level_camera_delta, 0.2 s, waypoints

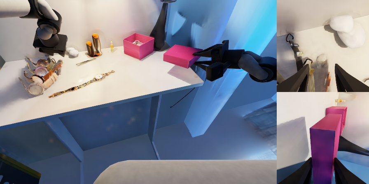R 211 268 431, -70 36 62, -27 -93 24, 32. L -340 301 520, -25 86 44, 97 21 13, 39. Base. Camera 348, 0 72 70, 100 0 0

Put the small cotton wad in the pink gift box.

R500499501501501499498 L499506506501493496501 B500500500
